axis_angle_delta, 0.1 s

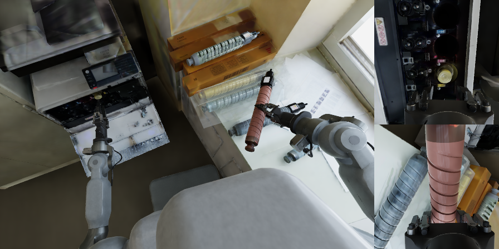R 347 -361 156, 68 18 -71, 51 58 64, 47. L 613 304 14, 100 -9 0, 0 0 100, 51. Camera 113 3 839, 34 -9 -94, -26 -97 0

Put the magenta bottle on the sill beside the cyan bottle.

right position: -1.5 -3.3 0.6; rotation: -0.52 0.26 -0.81 5.5; gripper: 0.3
left position: 0.0 0.0 0.0; gripper: 5.1
